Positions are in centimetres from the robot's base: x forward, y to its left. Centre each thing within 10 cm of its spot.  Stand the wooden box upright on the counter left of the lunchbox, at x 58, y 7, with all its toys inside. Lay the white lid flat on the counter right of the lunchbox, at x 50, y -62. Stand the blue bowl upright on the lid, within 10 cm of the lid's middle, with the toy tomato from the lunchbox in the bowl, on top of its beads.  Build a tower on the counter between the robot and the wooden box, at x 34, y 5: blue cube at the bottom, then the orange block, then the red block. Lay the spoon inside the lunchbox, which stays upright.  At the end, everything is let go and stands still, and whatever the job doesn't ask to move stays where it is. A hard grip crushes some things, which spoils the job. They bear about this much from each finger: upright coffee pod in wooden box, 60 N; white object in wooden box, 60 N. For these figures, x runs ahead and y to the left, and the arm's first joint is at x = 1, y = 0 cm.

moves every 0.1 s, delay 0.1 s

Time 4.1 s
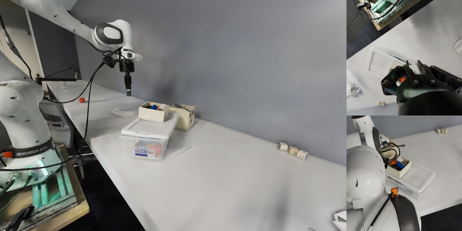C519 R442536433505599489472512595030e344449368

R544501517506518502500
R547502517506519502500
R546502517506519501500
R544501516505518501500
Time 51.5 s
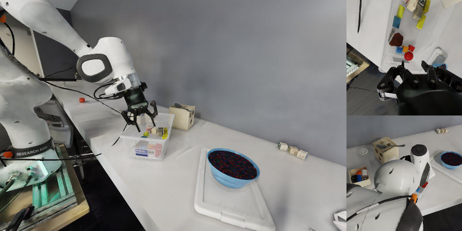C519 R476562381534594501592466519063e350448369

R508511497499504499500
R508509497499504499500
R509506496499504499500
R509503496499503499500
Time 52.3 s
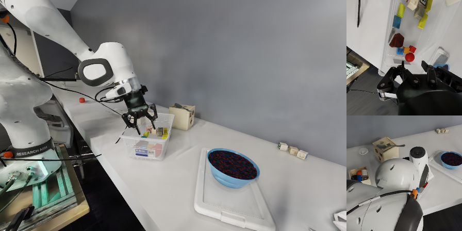C519 R476565381534594500592466518063e353448370

R507500497
R506500499
R505499500
R503499500
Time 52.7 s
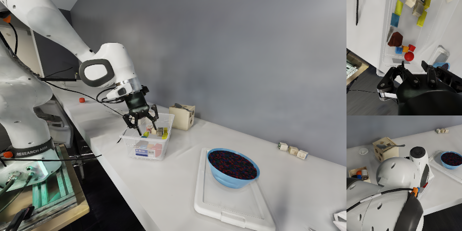C519 R477565380535594499593466516063e354447370

hold
hold
hold
hold
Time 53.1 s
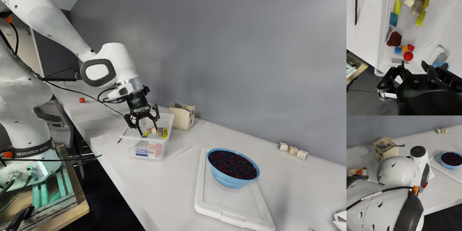C519 R478565380535594499593466516063e355447371

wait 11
R502514500496501501500
R507529499493503501500
R507531498493504501500
R513538497495504501500
R517538497497503500500
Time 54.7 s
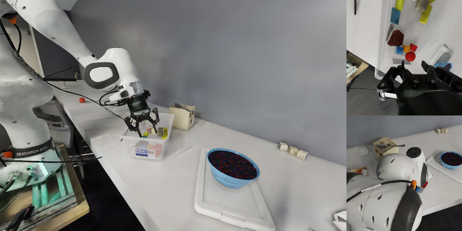C519 R477570380533594492593468517063e359447373

R520536496
R519527497
R518524499
R517520499
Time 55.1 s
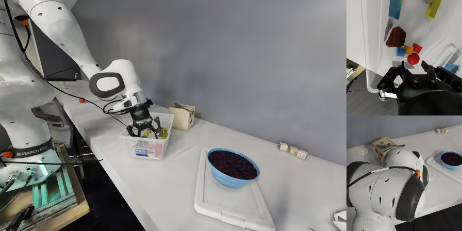C519 R479579378532594489594470516063e369448374

R516519500
R515517500
R514516500
R513515500
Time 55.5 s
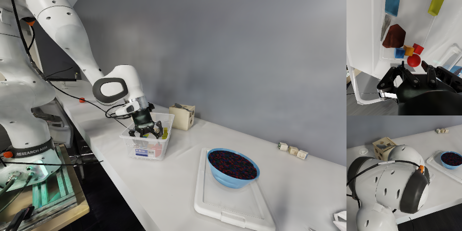C519 R481583378532594488594470516063e374449375

R513514500
R512514500
R512512500
R510509500
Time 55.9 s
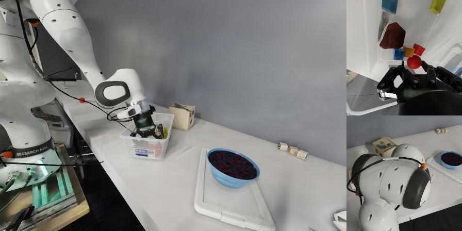C519 R483586378532594488594470516063e378450375

R509507501
R508505501
R508504501
R508504500502500499460
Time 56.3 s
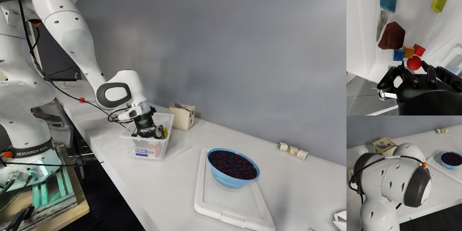C519 R483587378532594488594470516063e380450375

R507504500501500499460
R505503500501500500460
R502503500500500500460
R500502500500500500460
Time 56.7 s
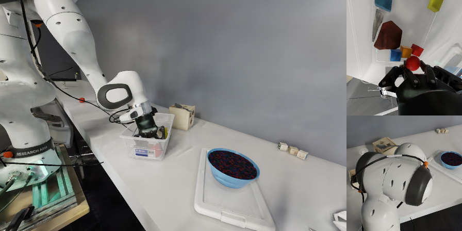C519 R486587378534594489593468516051e382451374

R498502501500500501460
R498502500
R498502500
R498502500
R498502500
R498502500
R498502500
R498502500
R498502500
R498502500
R498502500
R498502500
R498502500
R495488501
R492473502
R490450502
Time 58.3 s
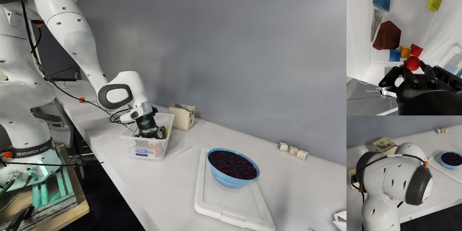C519 R486587378533594490594468515051e381451374

R488428502
R488411502
R487427503
R487427503
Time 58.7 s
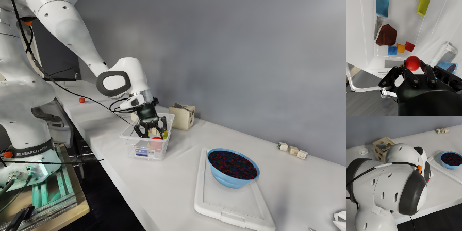C519 R486573378533594490594469514051e371448375

R500445496
R515455491
R526464487
R535476484
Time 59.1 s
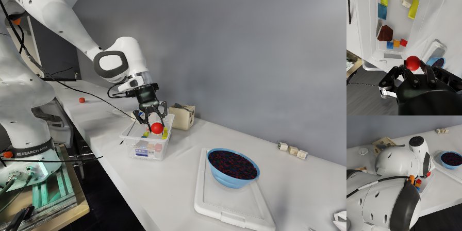C519 R488558377534593489593468515051e361447374

R541486484
R546493484
R536497489
R538497489
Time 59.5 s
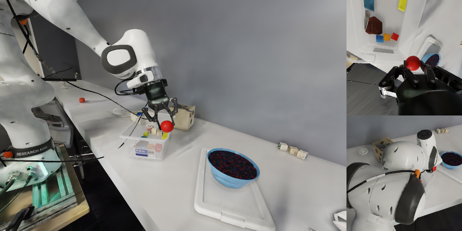C519 R500555371534593489593467515051e369448374

R539495488
R544492485
R535492488
R537492487
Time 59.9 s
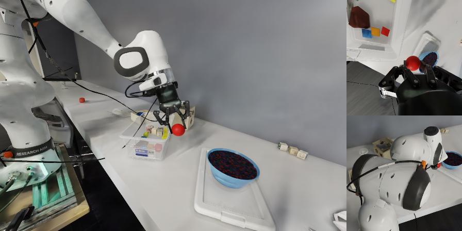C519 R509556367534593489593468515051e379450374

R539492486
R544491483
R536491486
R538492485
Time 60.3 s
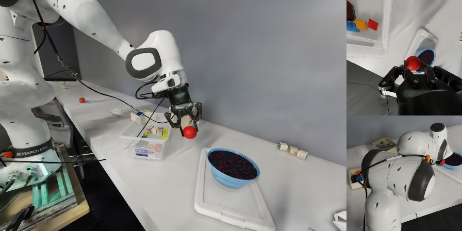C519 R520556363534593489594468515051e388453374

R540492485
R544490483
R536490486
R538492485
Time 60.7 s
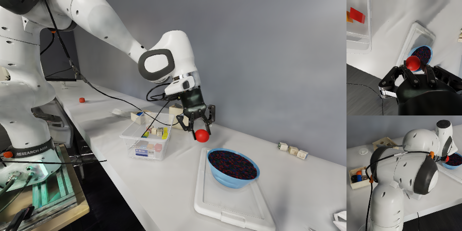C519 R531557359534594489594468515051e397458374

R540493485
R545494484
R537493487
R534503488
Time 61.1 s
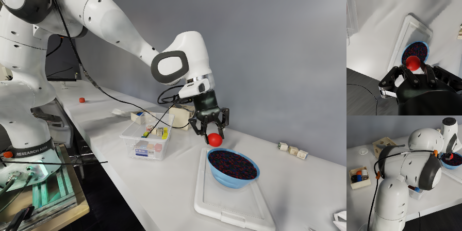C519 R541558354533594489594468515051e406463373

R531513490
R530519491
R524513493
R519512496
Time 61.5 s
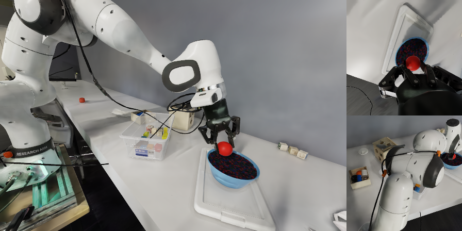C519 R549565351532594489594469514051e414470372

R513509499
R509506501
R508504502
R507501502500498497490
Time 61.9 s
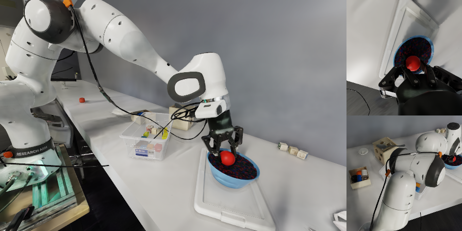C519 R551573350531595489595471514051e419475372

R507498502500498497490
R506496502500498497490
R505495502
R504498502
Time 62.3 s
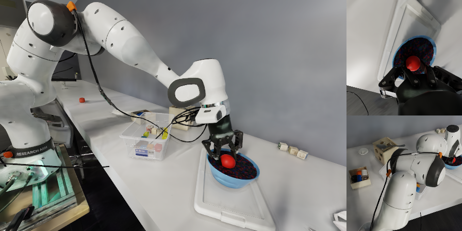C519 R552576350532594489594470514051e420477372

R503501502
R503501502
R502501502
hold
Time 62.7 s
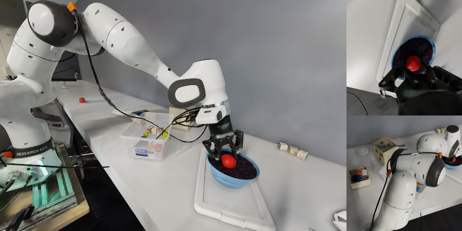C519 R553576350533594489594469515051e421477372

hold
hold
R501500502500498500516
R501500502500498500516
R501500502500499500516
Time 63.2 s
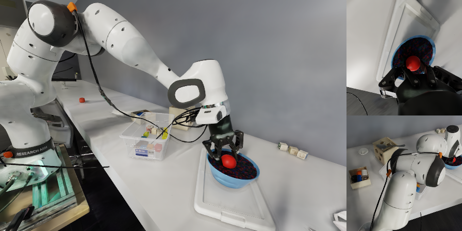C519 R553576350533594489594469515054e421477372

R501498502500499500511
R503492501
R502492501
R502492501
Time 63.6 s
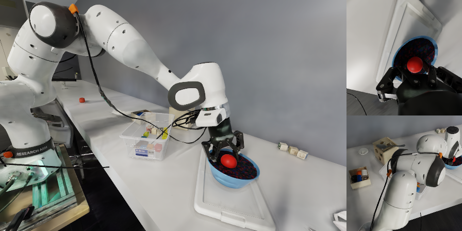C519 R553578350532594489594470515068e421478372

R501493501
R500495501
R498497500
R497498500
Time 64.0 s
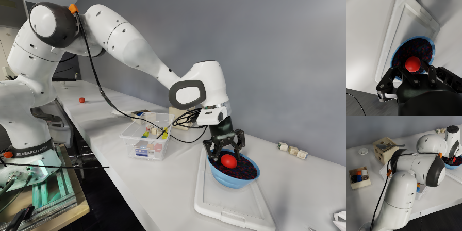C519 R554577350533594489594469516068e421478372

R497498500
R497499500
R497499500
R497499500
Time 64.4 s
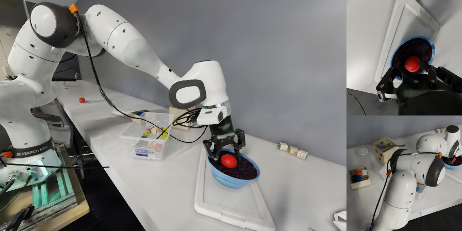C519 R554576350533594489594468516068e421477372

R497499500
R496500500
R496500501
R497501501
R497501501
R498501500
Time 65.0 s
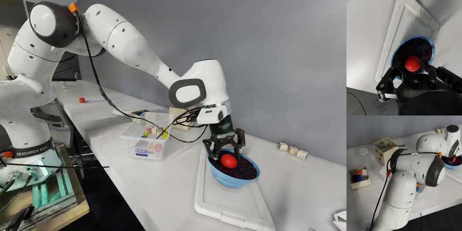C519 R554576350533594489594469516068e421477372

hold
hold
hold
hold
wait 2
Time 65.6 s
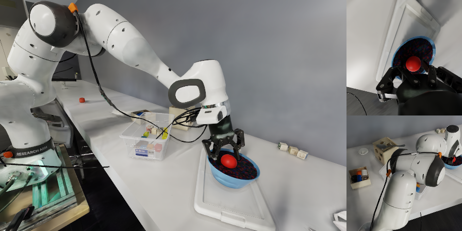C519 R553576350532594489594469516068e420477372

R497476501500498500500
R495453503500497500500
R481451509499491502500
R469458514498485505500
R464475516498484505500
